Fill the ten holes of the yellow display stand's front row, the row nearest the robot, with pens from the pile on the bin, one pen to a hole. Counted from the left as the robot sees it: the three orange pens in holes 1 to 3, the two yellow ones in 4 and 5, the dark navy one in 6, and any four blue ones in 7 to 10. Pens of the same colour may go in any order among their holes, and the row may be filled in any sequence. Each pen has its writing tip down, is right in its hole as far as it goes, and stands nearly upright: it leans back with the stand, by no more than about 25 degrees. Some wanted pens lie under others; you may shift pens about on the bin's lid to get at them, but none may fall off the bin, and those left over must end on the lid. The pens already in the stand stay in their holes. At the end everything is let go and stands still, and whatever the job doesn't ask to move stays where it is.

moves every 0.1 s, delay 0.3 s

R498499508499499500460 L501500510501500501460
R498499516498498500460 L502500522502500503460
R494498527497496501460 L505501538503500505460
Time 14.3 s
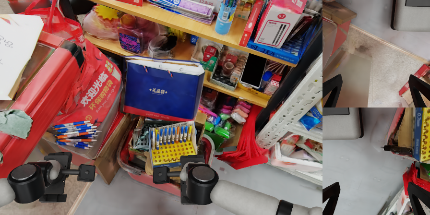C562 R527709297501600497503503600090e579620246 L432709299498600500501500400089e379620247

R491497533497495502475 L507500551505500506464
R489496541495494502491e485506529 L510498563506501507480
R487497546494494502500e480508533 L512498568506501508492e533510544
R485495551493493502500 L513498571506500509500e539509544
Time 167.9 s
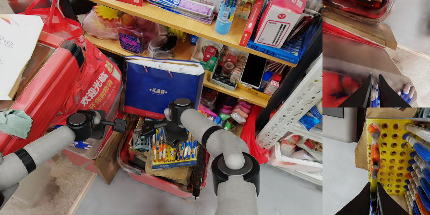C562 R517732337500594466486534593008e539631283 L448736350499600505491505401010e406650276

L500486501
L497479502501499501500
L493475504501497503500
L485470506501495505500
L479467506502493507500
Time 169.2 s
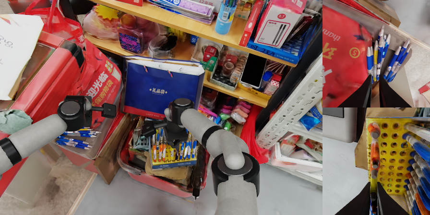C562 R517732337500594466486534593008e539631283 L438715352487599508504508400010e402638276

L498497502
L498497503
L498497502
L499498501
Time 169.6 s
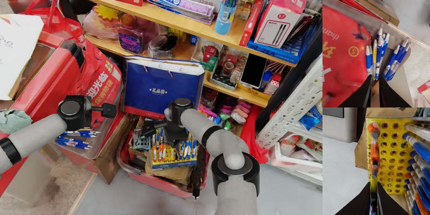C562 R517732337500594466486534593008e539631283 L438715352486599508504508400010e403637276

hold
hold
hold
L503508500502501498500
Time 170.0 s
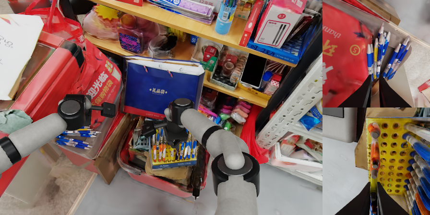C562 R517732337500594466486534593008e539631283 L437714353486599508504509400010e402639276

L507515499503502496500
L513527496505504494500
L516534494505504493500
L516532494504504493500
L513528495503503494500
L510518499502503496500
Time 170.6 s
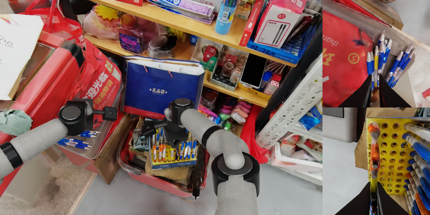C562 R517732337500594466486534593008e539631283 L441724352492599515502515401010e401644274

L506513501501502498500
L504506503
L502503503
L502501502
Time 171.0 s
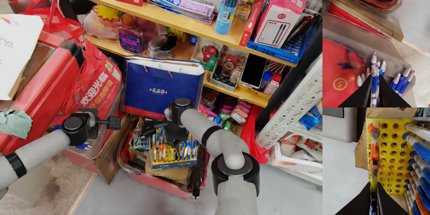C562 R517732337500594466486534593008e539631283 L443731350496599516500516401010e401648273

L502501502
L502501502
L502501502
hold
hold
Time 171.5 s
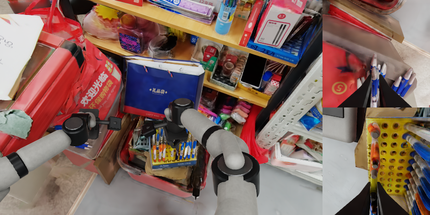C562 R517732337500594466486534593008e539631283 L444731351496599517499517401010e402649273

hold
hold
hold
L501501500500499502500
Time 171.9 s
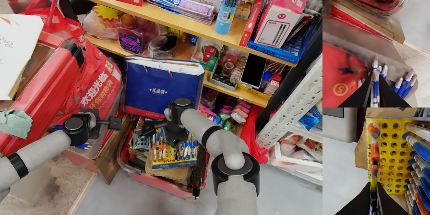C562 R517732337500594466486534593008e539631283 L444731351496598517499517401010e402650273

L503502501500499503500
L504504501500499503500
L501506499
L498507499
L497507500
L498506499
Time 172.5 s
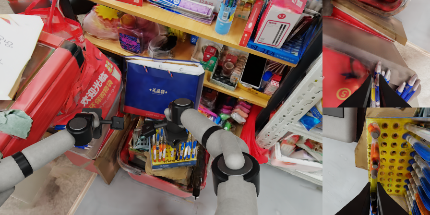C562 R517732337500594466486534593008e539631283 L445732352494598518499518402010e404651274

L499503499
hold
hold
hold
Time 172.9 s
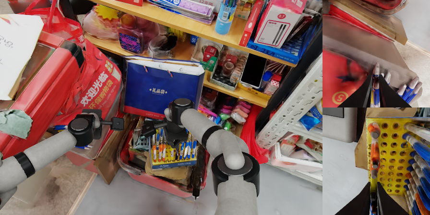C562 R517732337500594466486534593008e539631283 L445734352493598517500517402010e405651274

L499501497
L499500494
L500500492
L499500491
L499501491
L499501490
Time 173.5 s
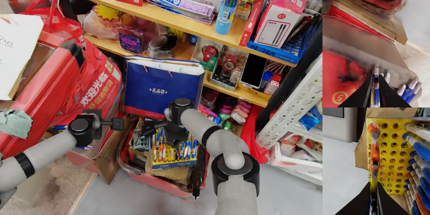C562 R517732337500594466486534593008e539631283 L445734352493598518499518402010e404651274

L499502492
L500502494
L499501496
L500501497
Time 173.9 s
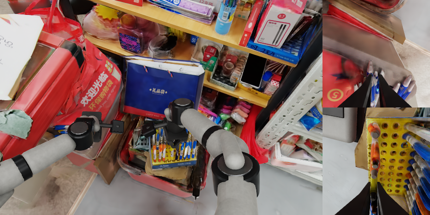C562 R517732337500594466486534593008e539631283 L445734350493598519499519402010e403651273

L500501497
L500501497
L500501497
L500501498
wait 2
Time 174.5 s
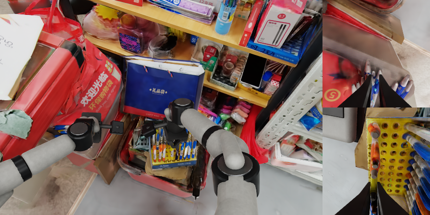C562 R517732337500594466486534593008e539631283 L444734349493598518499518402010e402651273

hold
L501491499
L501483498
L497475501497500501500
L491469505495500502500
L485464509492500503500
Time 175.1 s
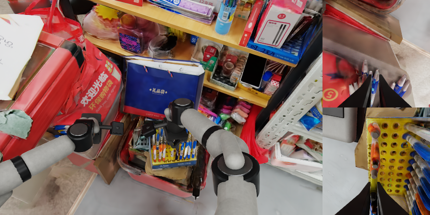C562 R517732337500594466486534593008e539631283 L445732347493598518500518402010e402649273

L480462510489500503500
L483469510491500503500
L489476509494500502500
L497488504496501501500
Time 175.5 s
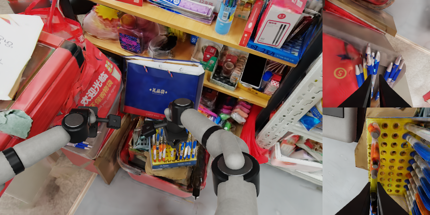C562 R517732337500594466486534593008e539631283 L440721348490599506499506400010e401642275

L500495502
L502498501
L501498500
L501498500
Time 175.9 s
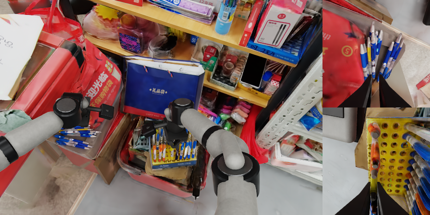C562 R517732337500594466486534593008e539631283 L437715350488599501500501400010e402637276

L501498500
L501498501
L501498501
hold
hold
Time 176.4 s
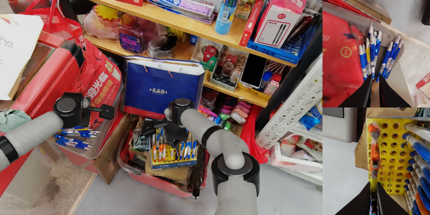C562 R517732337500594466486534593008e539631283 L437715350488599500499500400010e402637276

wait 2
L504508501503500499500
L507515501506500499500
L513527501509500498500
L517534499511500497500
L515533499510500498500
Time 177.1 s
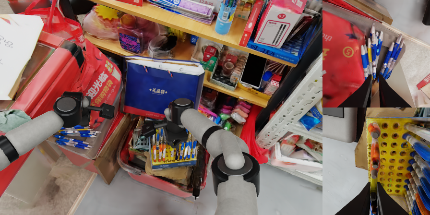C562 R517732337500594466486534593008e539631283 L438716352489599504499504400010e402639276

L511528499508500499500
L506519501505500500500
L501514502
L499507502
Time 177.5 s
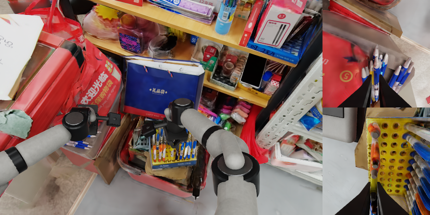C562 R517732337500594466486534593008e539631283 L443728351492599515499515401010e403646275

L497504502
L499501502
L499501502
L498501502
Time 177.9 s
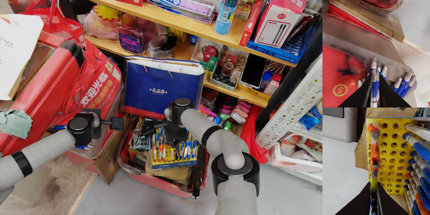C562 R517732337500594466486534593008e539631283 L444731351493598516500516401010e404649274

L498501502
hold
hold
hold
hold
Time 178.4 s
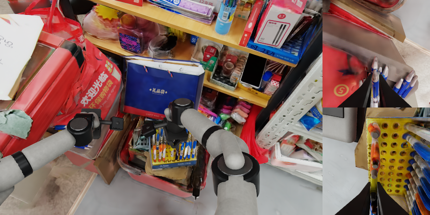C562 R517732337500594466486534593008e539631283 L444732351492598517499517401010e404650275

L499503501500499501500
L499506501
L500508501
L499509500
L499505501
L500502500
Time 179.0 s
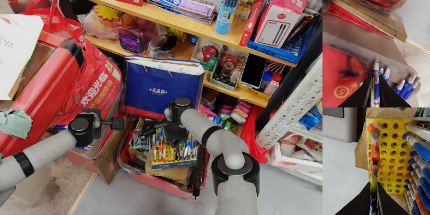C562 R517732337500594466486534593008e539631283 L444734352491598517500517402010e404650275

hold
hold
L501500501500500500495
L500500501500500500495
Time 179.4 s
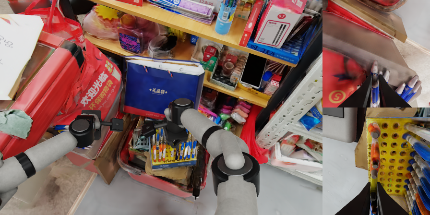C562 R517732337500594466486534593008e539631283 L443735352491598517500517401008e405651275

L500500501500500500495
L500500500500500501495
L500500500500500501495
L500500500500500500505
hold
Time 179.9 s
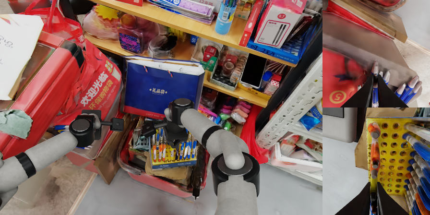C562 R517732337500594466486534593008e539631283 L443735352491598517500517402006e405651275

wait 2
L499494499
L500488499
L500488496500503500500
L501490492499506501500
L500497484498510501500
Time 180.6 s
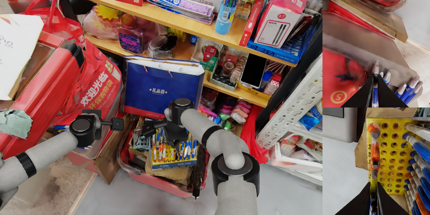C562 R517732337500594466486534593008e539631283 L443733353491598518500518402006e404651274

L501499481499513501500
L500500485500511501500
L499502491500508501500
L500504497501505500500
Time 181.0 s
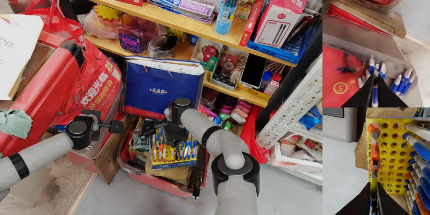C562 R517732337500594466486534593008e539631283 L444731348491598518488517402006e401648273

L501505499
L502508499
L502511498
L502512499
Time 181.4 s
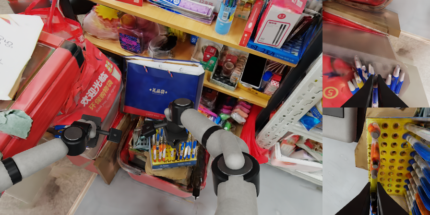C562 R517732337500594466486534593008e539631283 L443732346492598520482518403006e399647271

L502511500
L502507499
L502503499
L502501500
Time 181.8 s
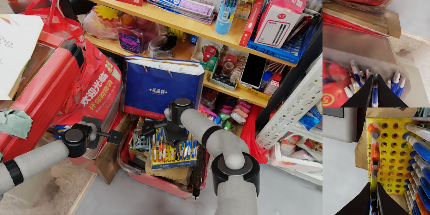C562 R517732337500594466486534593008e539631283 L443736345492598519481518403006e399649271

hold
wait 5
L500500500500500500514
L500500500500500500506
hold
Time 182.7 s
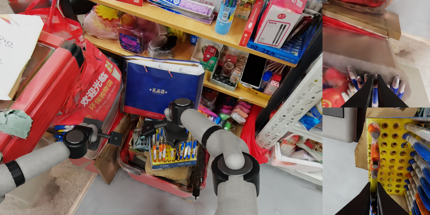C562 R517732337500594466486534593008e539631283 L444737345492598520481518404006e399649271

hold
hold
hold
hold
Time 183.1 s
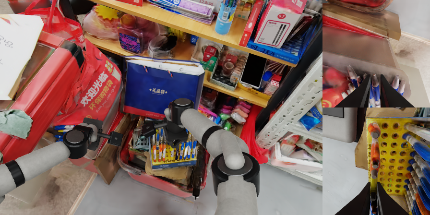C562 R517732337500594466486534593008e539631283 L444737345492598520481518404013e399649271

L501492499
L501485498
L499478499499498500500
L494475501498496501500
L489471508496492502500
L486467513494488502500
L486464518495487502500
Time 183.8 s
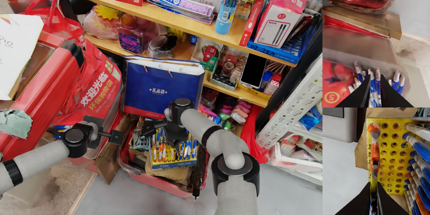C562 R517732337500594466486534593008e539631283 L444731346492598520481518404013e399646272

L487465518496488502500
L492476510496491501500
L494484506496493501500
L497492501497496500500
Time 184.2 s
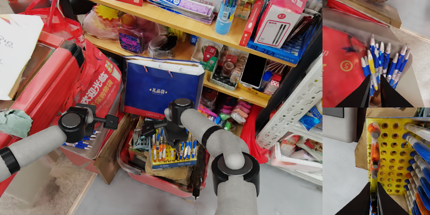C562 R517732337500594466486534593008e539631283 L439719351486598513494512401013e400640274

L499496500
L500498498
L500498498
L500498498
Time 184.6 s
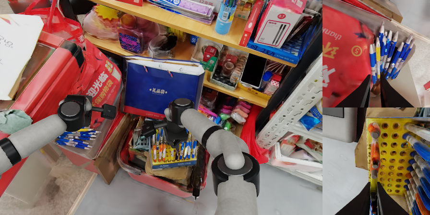C562 R517732337500594466486534593008e539631283 L437715353485598510498510400013e402638276

L500499498
L499498499
hold
hold
hold
